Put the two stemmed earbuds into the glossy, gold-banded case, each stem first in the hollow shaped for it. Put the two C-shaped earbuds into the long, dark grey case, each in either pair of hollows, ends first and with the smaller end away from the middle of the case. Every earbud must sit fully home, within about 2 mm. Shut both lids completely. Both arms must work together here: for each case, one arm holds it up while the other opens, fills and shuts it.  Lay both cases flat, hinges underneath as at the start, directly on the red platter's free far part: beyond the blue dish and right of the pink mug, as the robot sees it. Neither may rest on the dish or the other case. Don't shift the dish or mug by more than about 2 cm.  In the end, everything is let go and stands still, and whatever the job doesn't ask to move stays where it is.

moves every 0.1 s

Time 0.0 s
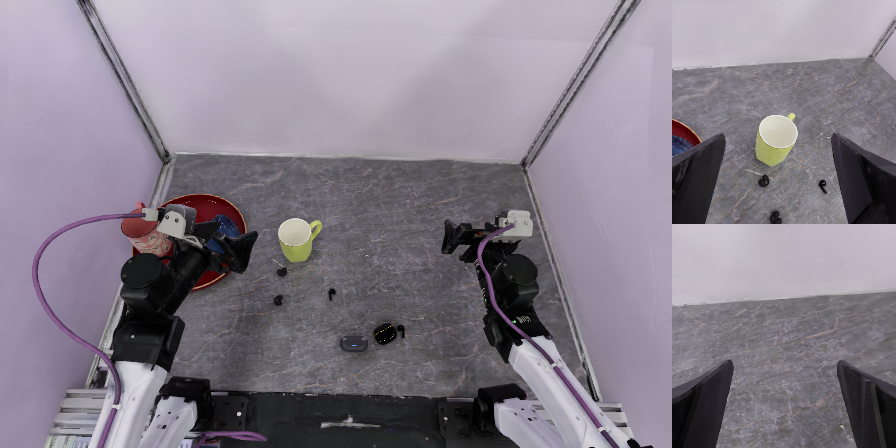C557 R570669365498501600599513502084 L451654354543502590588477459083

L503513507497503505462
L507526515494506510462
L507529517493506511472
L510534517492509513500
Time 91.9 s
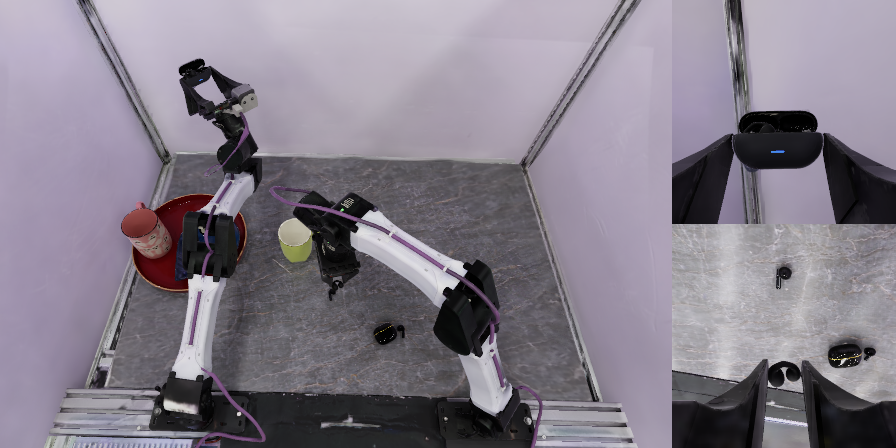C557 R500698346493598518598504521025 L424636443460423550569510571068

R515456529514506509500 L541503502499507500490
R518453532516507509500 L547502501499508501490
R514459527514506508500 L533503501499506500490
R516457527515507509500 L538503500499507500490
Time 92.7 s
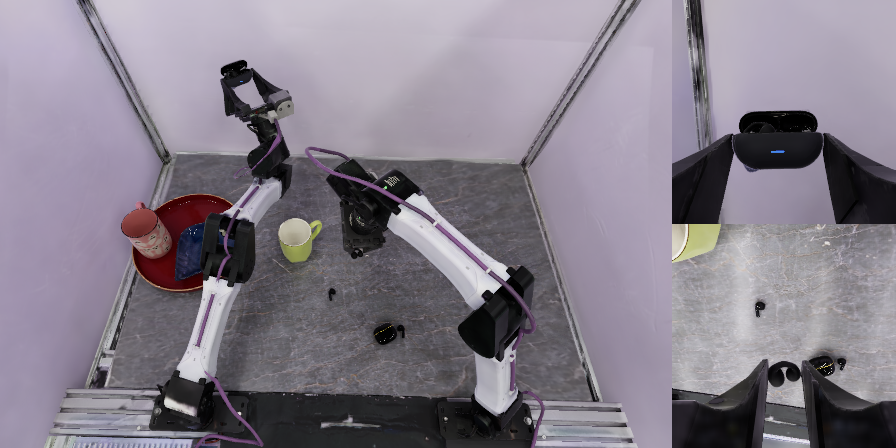C557 R512683358490593535599508509025 L447635442468423555579510561068

R520457524516507507500 L540503496499507501490
R524453527517508508500 L546503495499508501490
R521457523515507507500 L535503496499506501490
R523453522517507507500 L539503495499507501490
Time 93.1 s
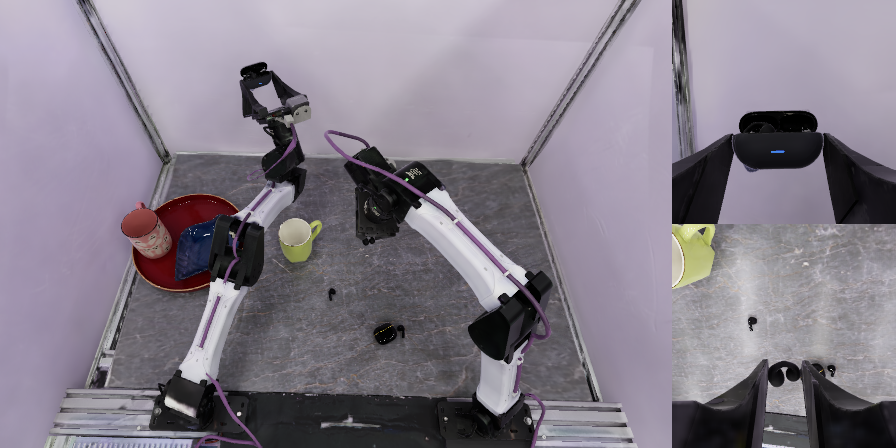C557 R518676363491590543600509503025 L458635440471423557583510555068

R523452520517507507500 L541503493499507501490
R528450521518508507500 L547503492499508501490
R523457518516507507500 L534503494499506501490
R525454518517508506500 L538503492499507501490
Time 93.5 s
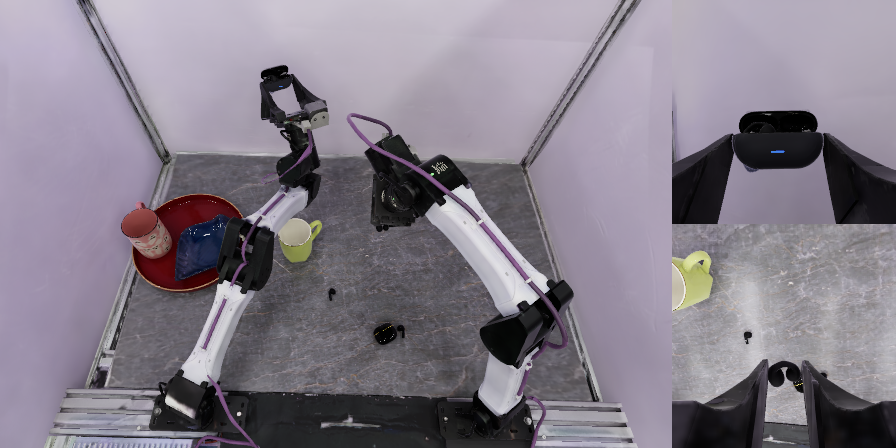C557 R525668367492585551599511497025 L469635438476423559587510549068

R526453517518508506500 L539503491499507501490
R531450518519509506500 L545503489499508501490
R525456516517508506500 L533503492499506501490
R527454514518508505500 L537503490499507501490
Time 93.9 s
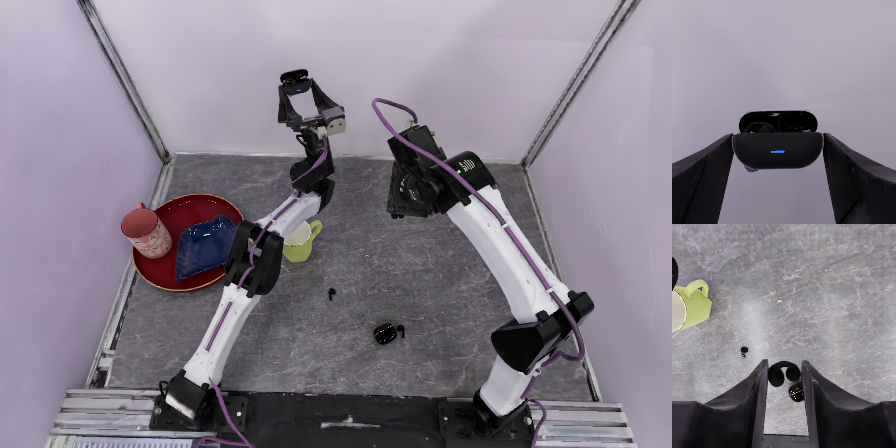C557 R533661369495580559599513491025 L480635434480423560590510543068

R527453512518508505500 L539503488499507501490
R532450513519510505500 L545503485499508501490
R527455512517508505500 L533504489499506501490
R528452510518509505500 L537504487499507501490
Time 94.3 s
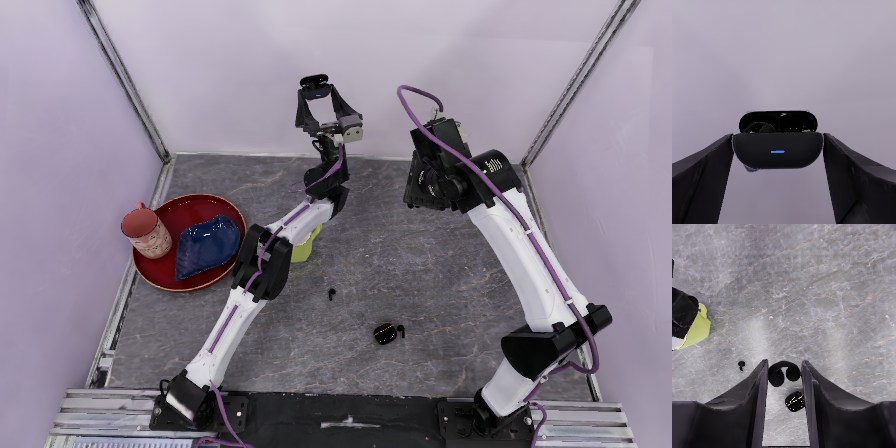C557 R541654371499575566598515484025 L491635430484423562593510536068

R529451508519509504500 L538504485499507501490
R535448508520510504500 L543504483499508501490
R529454507518508504500 L532504487499506501490
R530452505519509504500 L535504485500507501490
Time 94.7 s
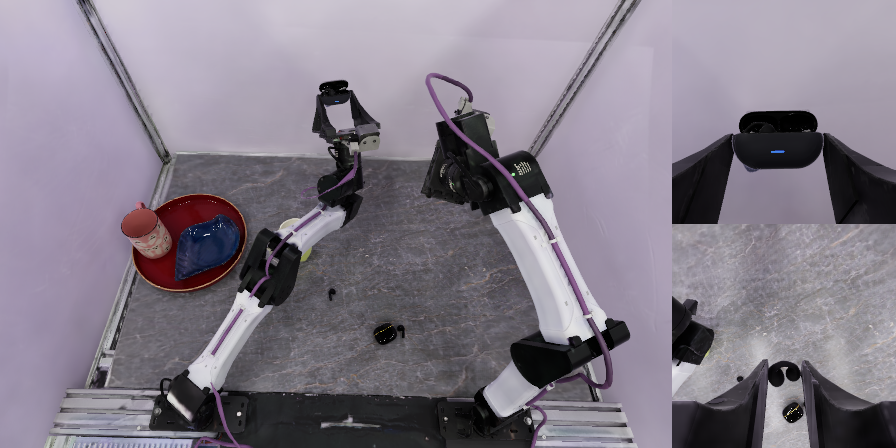C557 R548647372504569572596517479025 L500635426488423563595510530068

R530451504519509503500 L537504483500507501490
R535448503520511503500 L542504480500508501490
R529455504518509503500 L531504485500506501490
R530453501518509503500 L535504482500507501490
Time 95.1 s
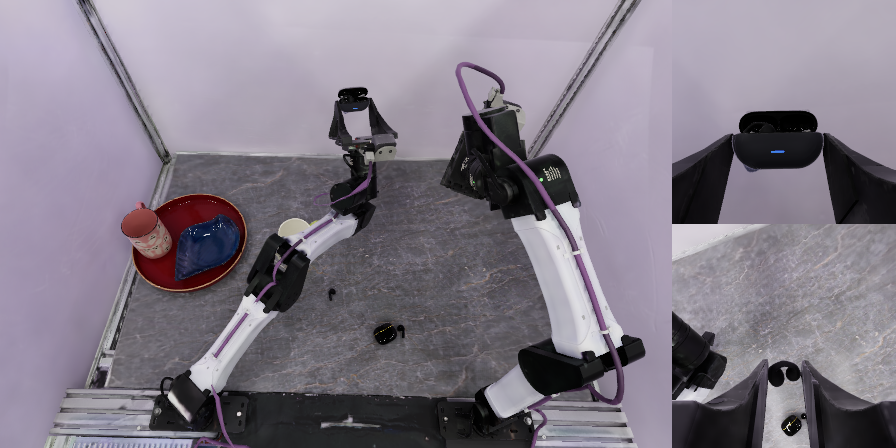C557 R557639372510563577594519472025 L510635420492423563597510524068

R531451499519510502500 L536503480500507501490
R536448498520511502500 L541503476500508501490
R529454498518509502500 L530503483500506501490
R528455496519510501500 L533503479500507501490
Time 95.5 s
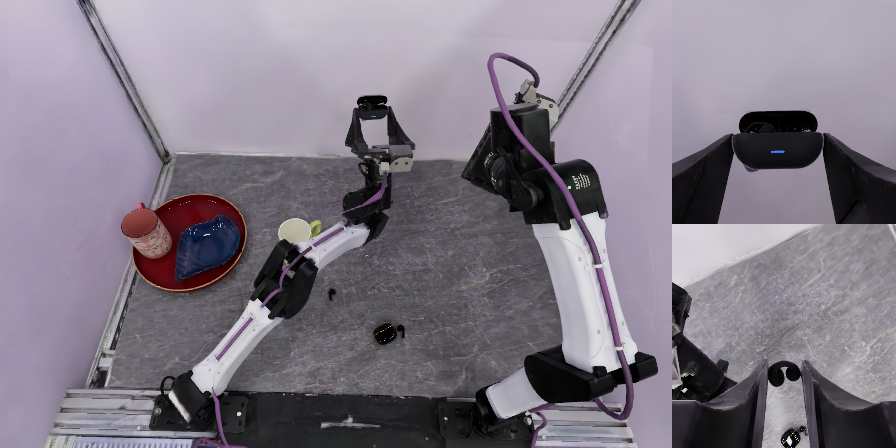C557 R565631370518555582591522466025 L521635413497423564598510516068

R528456496519510501500 L535503477500507501490
R532456496520512500500 L539504474500508501490
R527464497517510501500 L529504481500506501490
R515478500514507501500 L532504477500507501490
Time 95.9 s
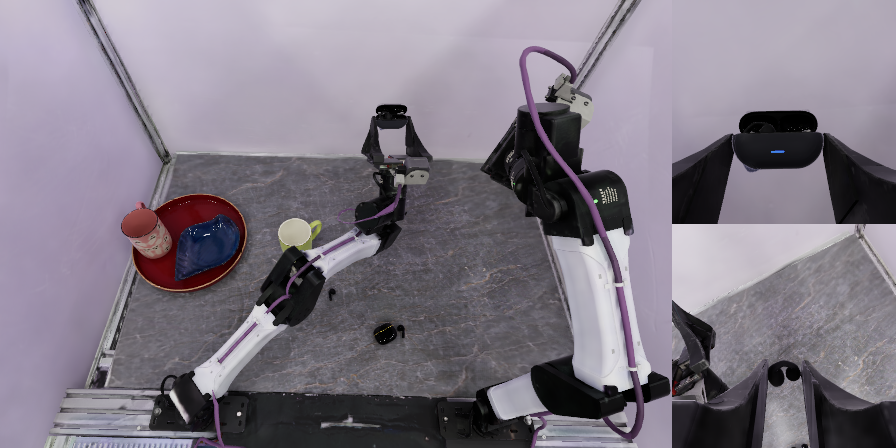C557 R572623368525545586589525461025 L530635406502423564599509509068

R504493503510504501500 L533504475500507501490
R498504506508503500500 L537504471500508501490
R496500506508502501500 L527504479500506501490
R494497505509502502500 L530504475500507501490
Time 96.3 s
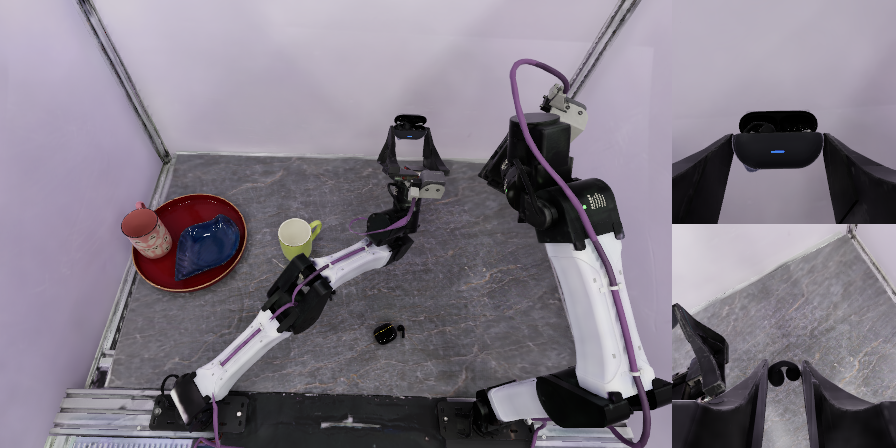C557 R573628369528545585588523459025 L538635399506423563600509502068

R493495504510501503500 L531504473500507501490
R493498503510502503500 L535504469500508501490
R495496503510502503500 L526504477500506501490
R497490504510502504500 L528504473500507501490
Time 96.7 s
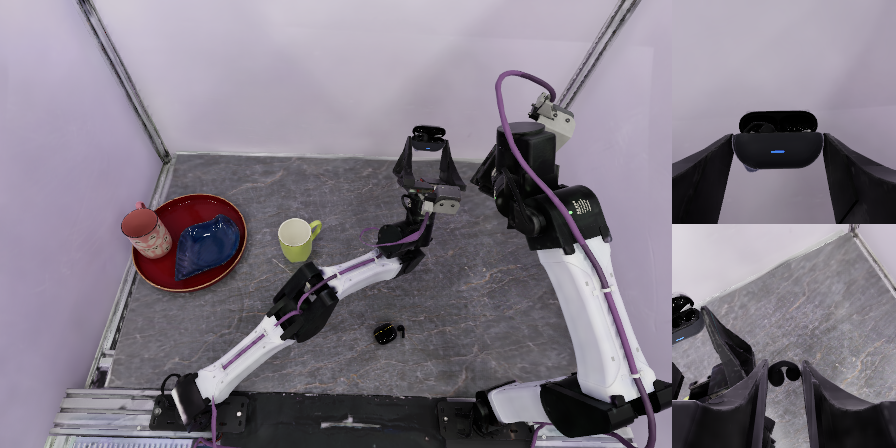C557 R571631369528544585589522459025 L545635392510423563599509496068

R499486504510502504500 L529504471500507501490
R500485503509502504500 L533504466500508501490
R500486502508502504500 L524504475500506501490
R500487501508501504500 L525504473500506501490
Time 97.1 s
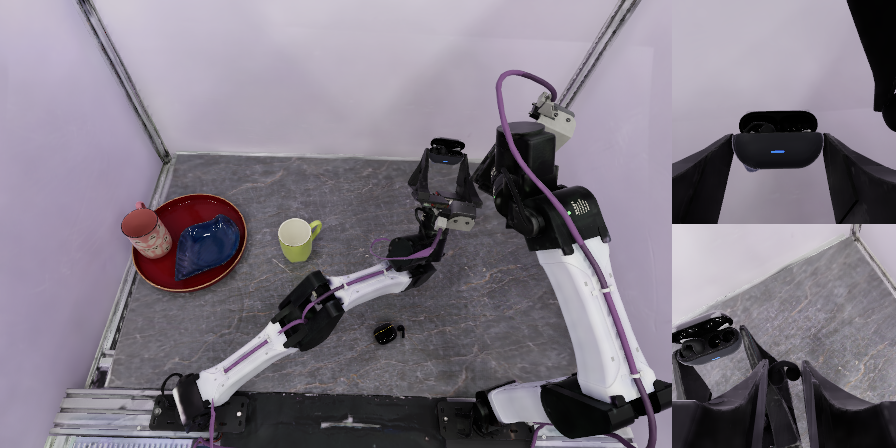C557 R571630369529542586588524459025 L554635382515423562599509488068

R500488501507501504500 L522504475500506502490
R499491501506501503500 L521504476500506502490
R499494502504500502500 L519504479500505502490
R499500503 L516504482500504502490
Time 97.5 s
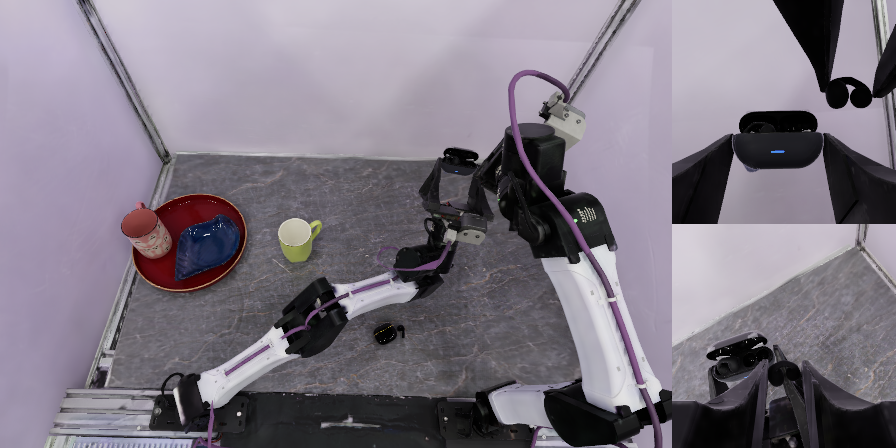C557 R571627369529537588587529460025 L558635376517423561598509484068

R499503502 L515504483500504502490
R499503501 L514504484500504502490
R499502500 L512504486500503502490
R499502500 L511504488500503502490
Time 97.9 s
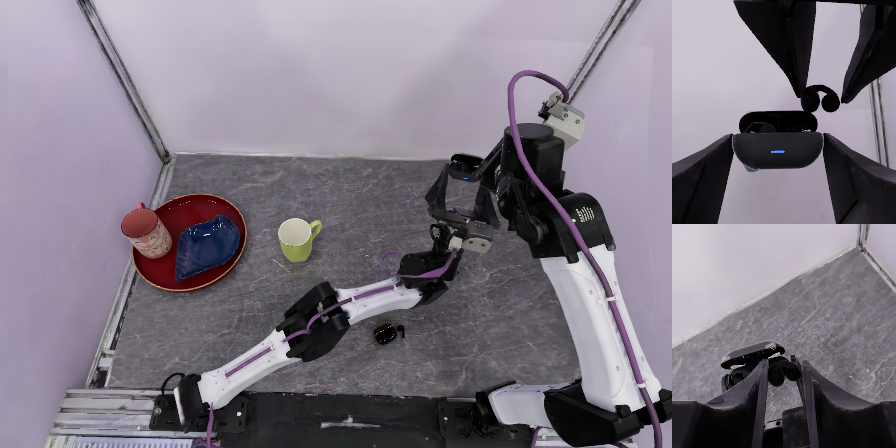C557 R571627369529537589587529460025 L561635372519423560598509480068

R499502500 L511504488500503502490
R499502500 L511504488500503502490
R499502500 L510504489500503502490
R499502500 L509504491
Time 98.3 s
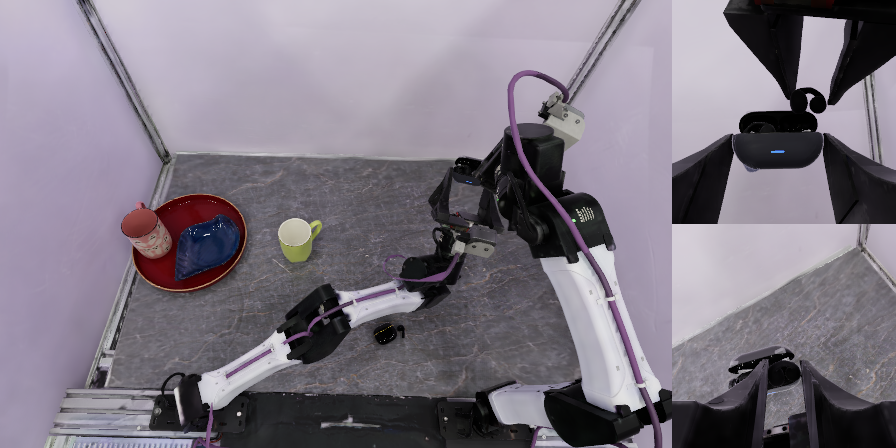C557 R571627369528537589587529460025 L562635370520423560597509479068

R499502500 L507504494
R499502500 L506504495
R499502500 L506504495
L506504495
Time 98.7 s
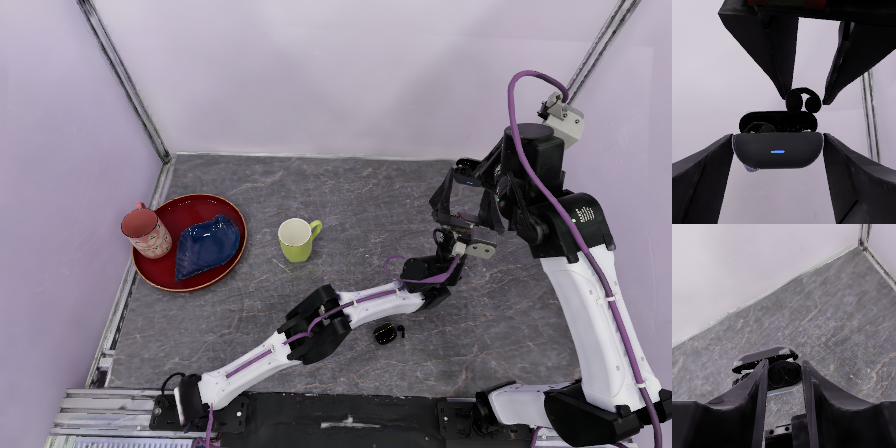C557 R570627370528537589587530460025 L563636369521423560597510479068

L505504496
L504501496
L502499497
L499496498
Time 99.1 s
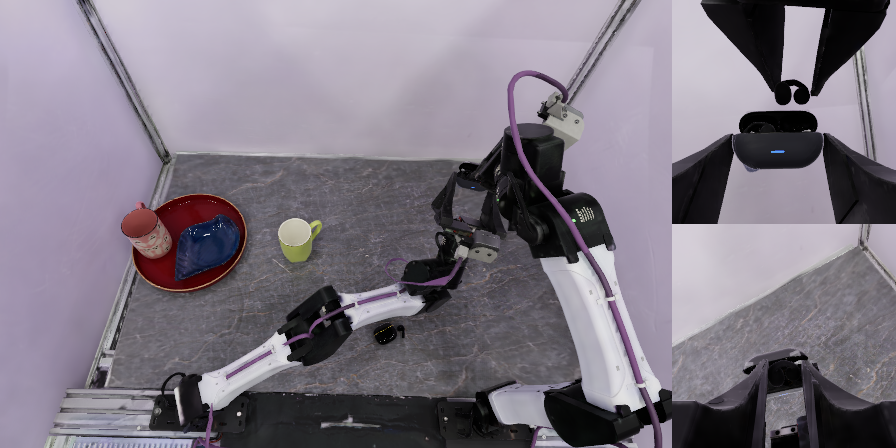C557 R570627369528537589587529460025 L564637368523424560597511478068

L499496499
L498497500
L497495500
L497495500
L497495500
L498496500
L497495500
L498495500
L498496500
L498496499
L498496499
L498496499
L498496499
L498496499
L498496499
L498496500
R501502501 L498496500
R502505501501501502500 L498496500
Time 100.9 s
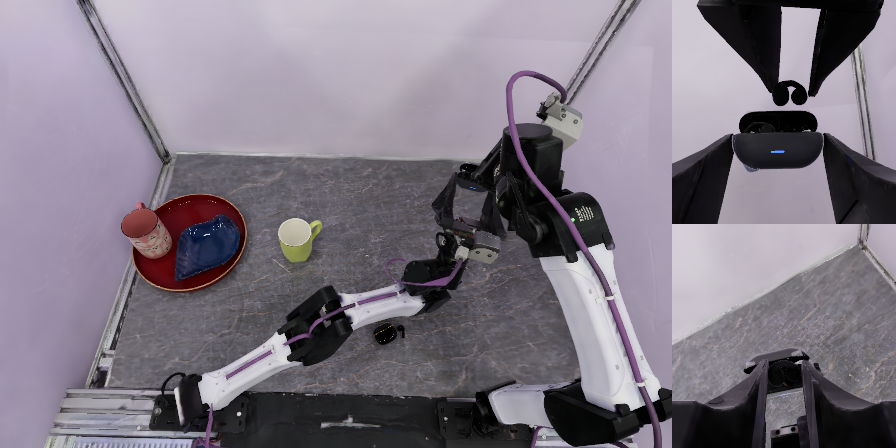C557 R570628370528538588587529460025 L565637368524424560597512477068

R502507501501501503500 L498496499
R501508501502501504500 L498496499
R503504501504501506500 L498496499
R504499500506501507500 L498497500
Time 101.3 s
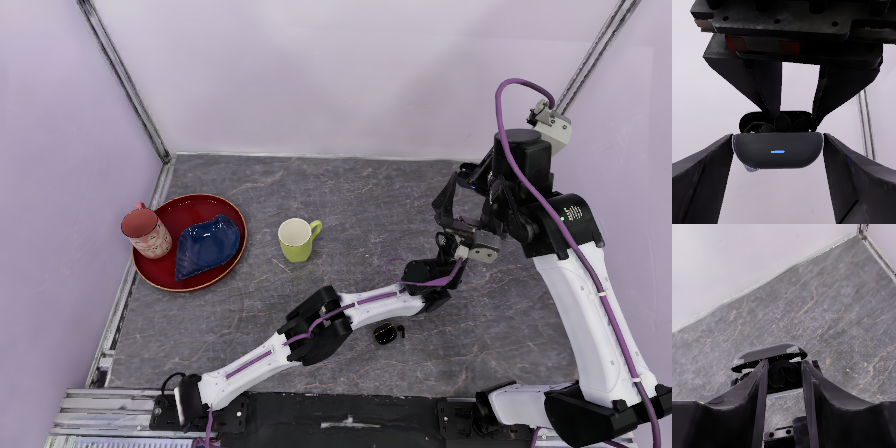C557 R570633370527541587588527460025 L564637368523423560597512477068

R504497499507502507500
R503496499507502506500
R502497500506502505500
R502500499505501505500
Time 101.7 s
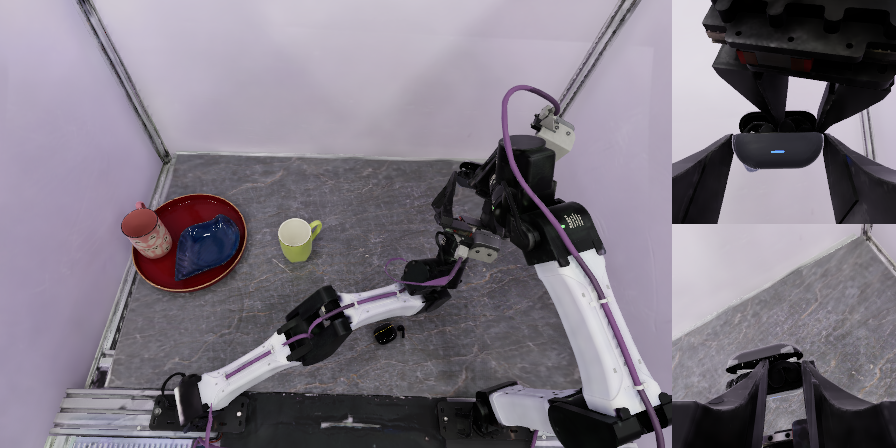C557 R570634370527539588587530460025 L564636368523423560597511477068

R501503499504501504500
R502503498503501504500
R502503498501501503500
R502503498500501503500
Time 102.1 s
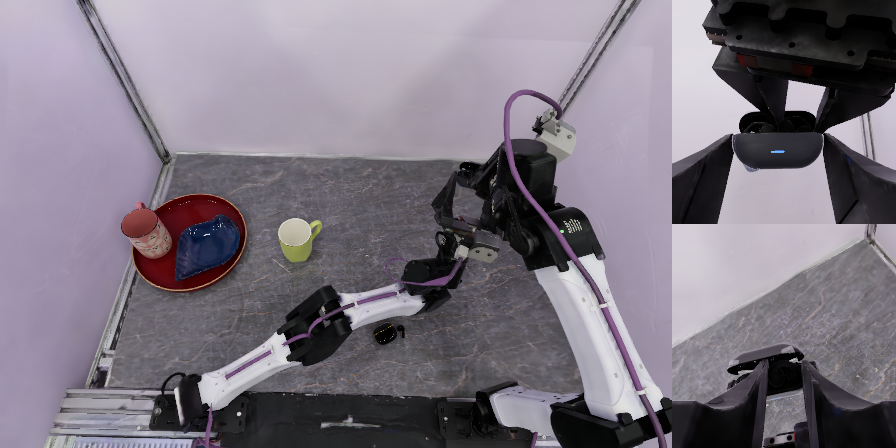C557 R570633370526536589586533461025 L564636368523423560597511477068

R502504498500501503500
R502504498500501503500
R502504498500501503514
R503504498500501502506
R503504498
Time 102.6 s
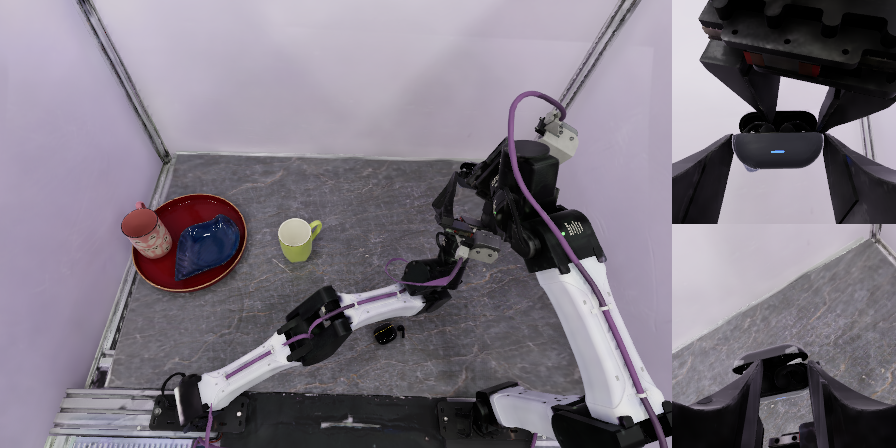C557 R570633370525535590585536462033 L565636368523423560597512477068

R504505498
R502502499
R502500500
R503498500
R503495500
R503493500
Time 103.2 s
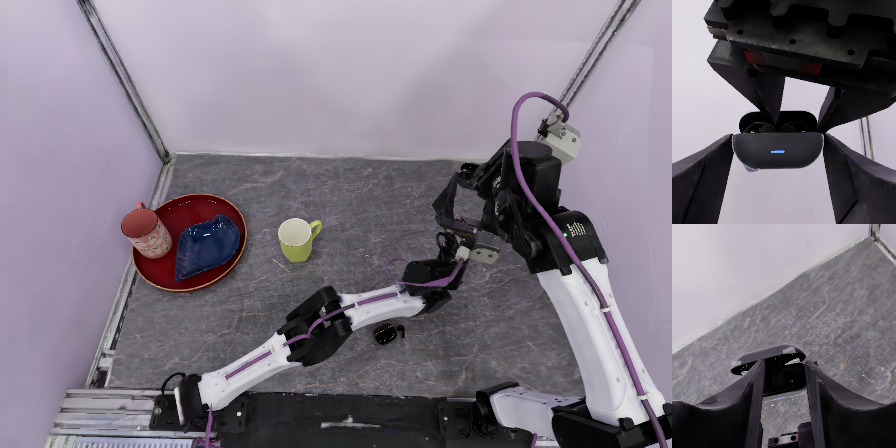C557 R571633370525536590585537462031 L565636368524423560597512477068

R503490500
R503490500
R503490500
R503491501
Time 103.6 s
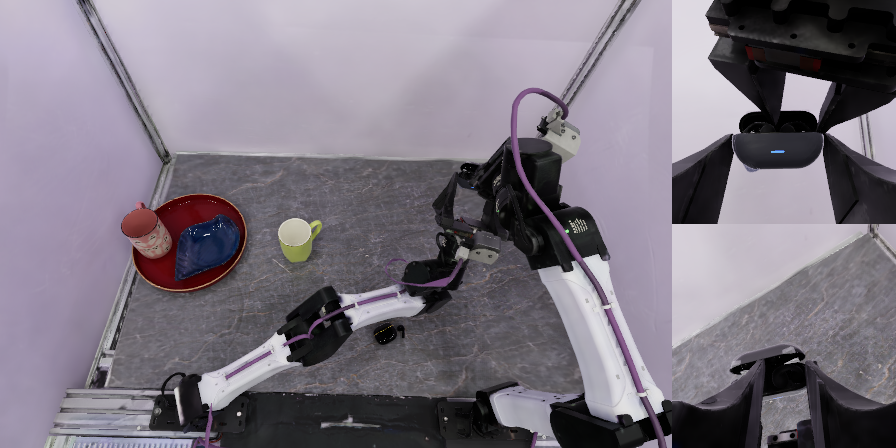C557 R571633369525538589585535461031 L565636367523423560597511477068

R503491501
R503491501
R503492501
R503493501
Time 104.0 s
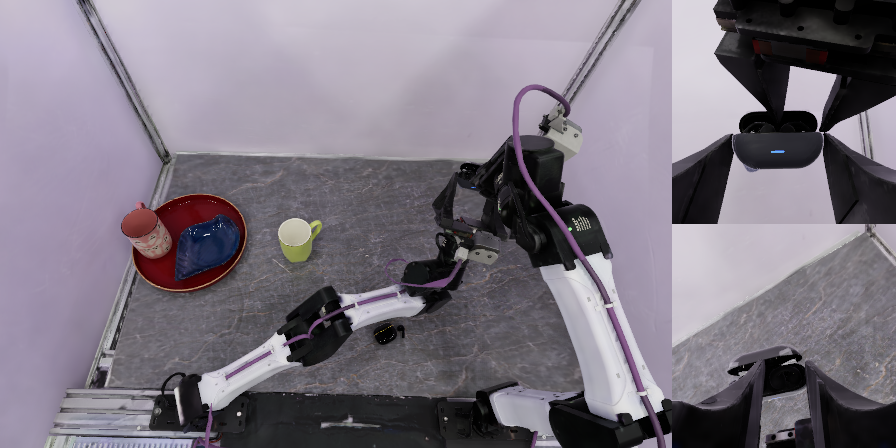C557 R571632369525539589585535461031 L564636367523423559597511477068

R501494502 L501502501
R500495502 L502502501
R500495502 L502502501
R500495502 L502502501
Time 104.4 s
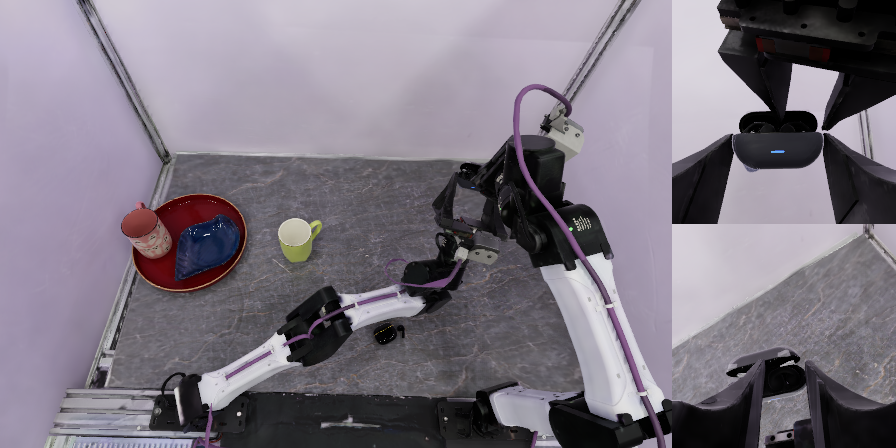C557 R572632369526538589585534460031 L564636367523423559597511477068

R499496502 L502502501
R499496502 L502502501
R499497502 L501502501
R498497502 L501502501
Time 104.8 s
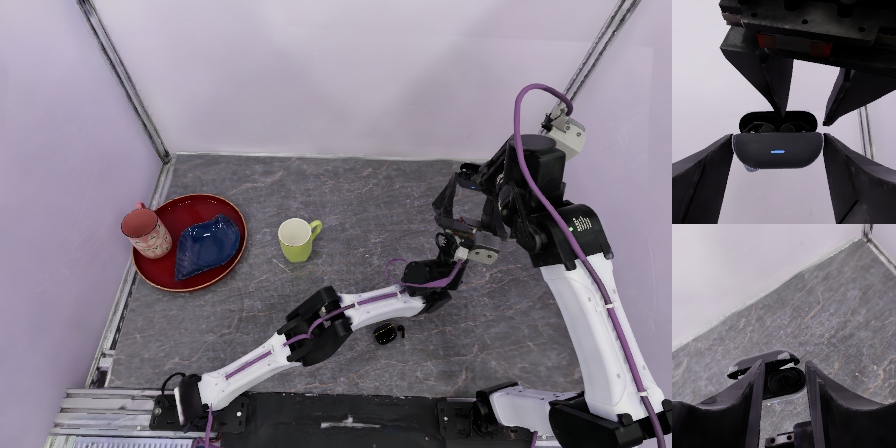C557 R572631369527537589585534460031 L564636367523423559597511477068

R498498501 L502501501
R498500501 L502502501
L501501501
R498501500
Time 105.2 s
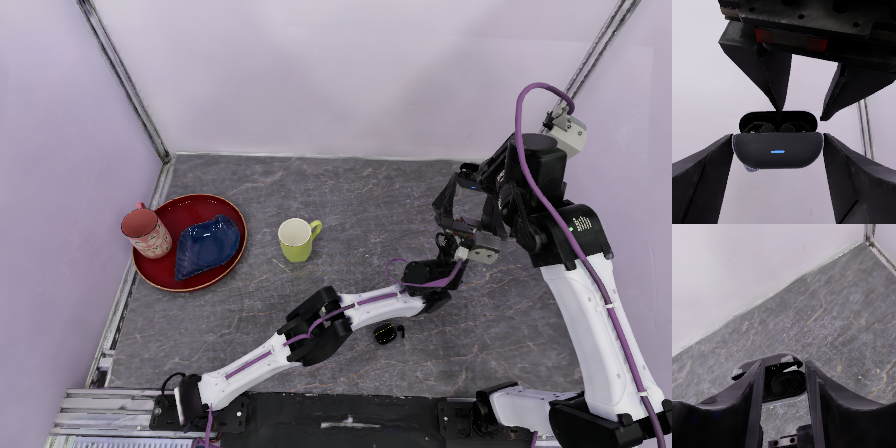C557 R572630370527536590585535460031 L564636367523423559597511477068

R499503499
R499503499
R499503499
R499503499
R499503499
R499503499
R498498500498494501494
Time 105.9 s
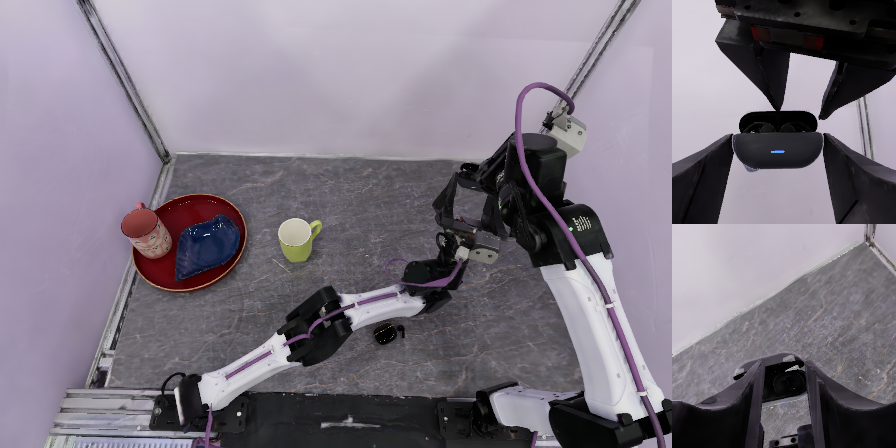C557 R572630370527536590585536461030 L565636368523423560597511477068

R497494501497489501494
R496493501496482501488
R494495500496476501488
R490500499495472501488
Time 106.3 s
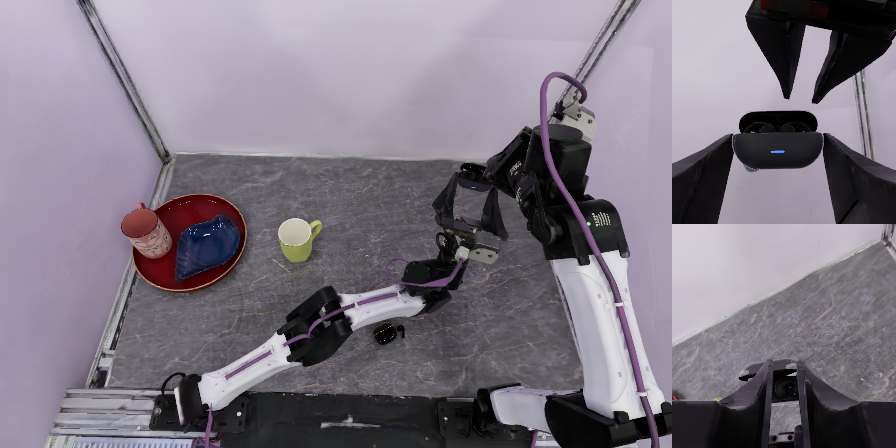C557 R573627371515538592588537471016 L565636368523423560597511477068

R486502499494469502490
R482500499495467502492
R481500499495466502494
R481501497495466503495
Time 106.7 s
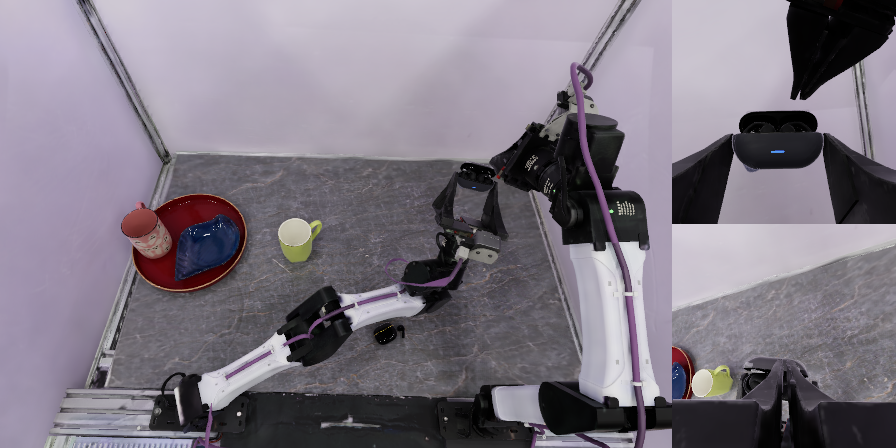C557 R572627372493541591592538490001 L565636368523423560597511477068

R481500497495466503500
R483501500494467504500
R484503503493469505500
R488508508491475507500
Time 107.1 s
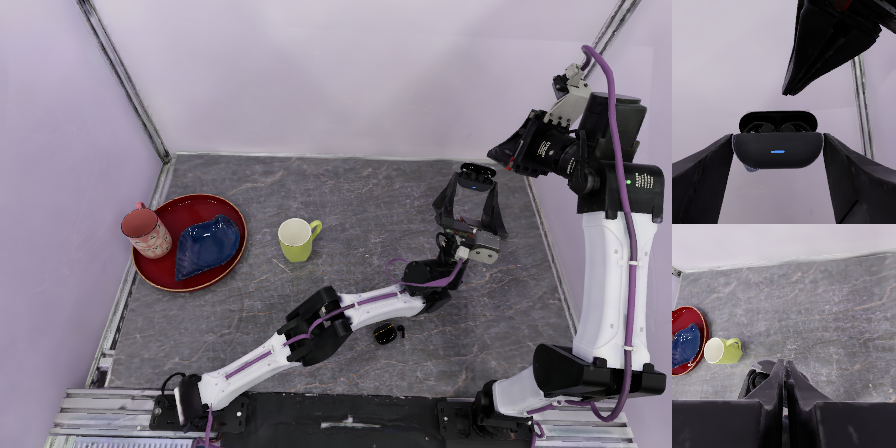C557 R570626376467545583590541514000 L565636368523423560597511477068

R492513511489480508504
R494516510488485508500
R495516509489488508500
R494516499491491507500
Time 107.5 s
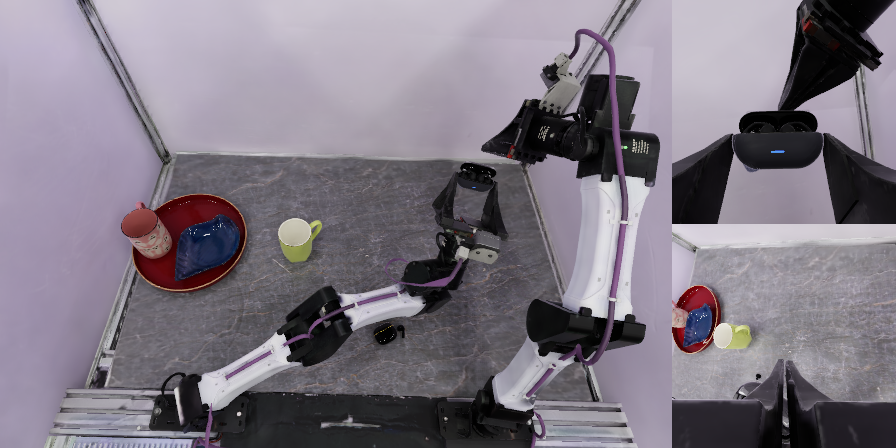C557 R571630383454549574585548521000 L565636368523423560597511477068

R493513491494494505500
R493510486496495504500
R493508486498496503500
R494502487502497502500
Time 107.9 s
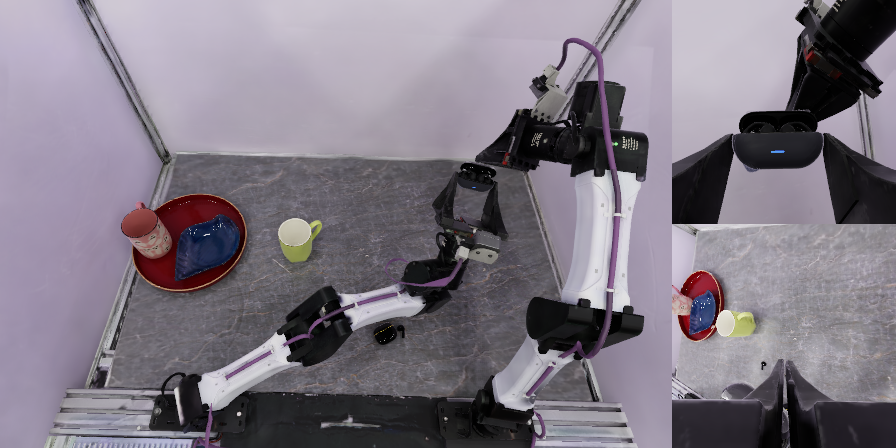C557 R570637383451554568583552519000 L565636368523423560597511477068

R494499488504497502500
R494498489504497502500
R494502488502497502500
R494504489500497502500
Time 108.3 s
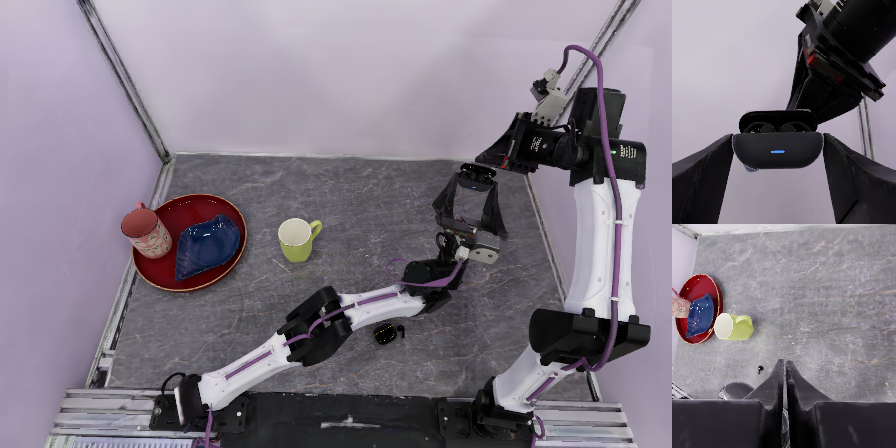C557 R570637382451551571584551521000 L565636368523423560597511477068

R494504488499497503500
R493503484497497503500
R493502481496497503500
R492501478496497503500
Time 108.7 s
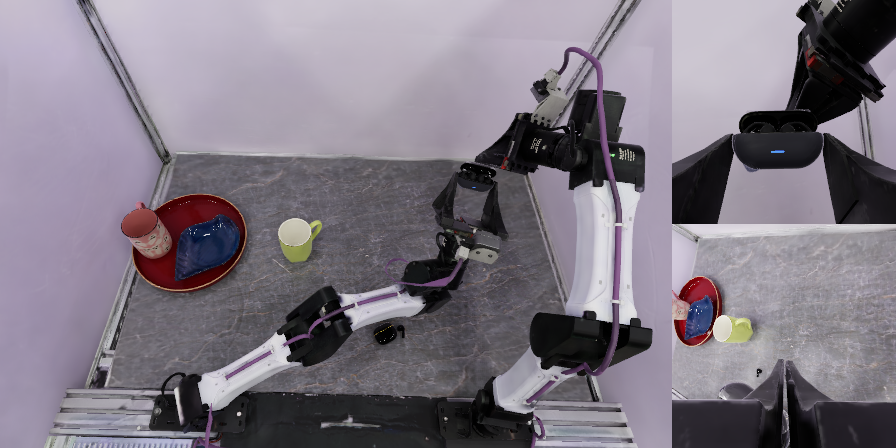C557 R570637382451549572584550522000 L565636368523423560597511477068

R492501476496497503500
R492500475496497503500
R491499474495497503500
R492499476494497503500
